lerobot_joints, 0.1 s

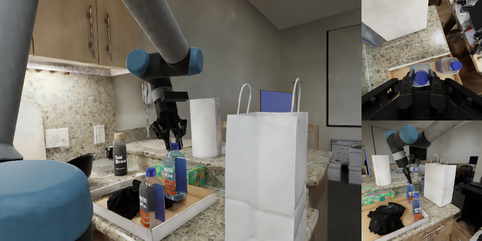R joints -161 -76 100 -102 -107 125, 463 223 239, -9 -33 -94, -97 26 0, 29. Camera -61 -257 364, 76 65 -6, 65 -76 -3
{"j1.pos": -161.4, "j2.pos": -76.3, "j3.pos": 99.9, "j4.pos": -102.2, "j5.pos": -106.6, "j6.pos": 125.3, "grip.pos": 34}

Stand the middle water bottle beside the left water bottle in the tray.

{"j1.pos": -161.4, "j2.pos": -72.6, "j3.pos": 104.3, "j4.pos": -110.0, "j5.pos": -106.6, "j6.pos": 125.3, "grip.pos": 12}
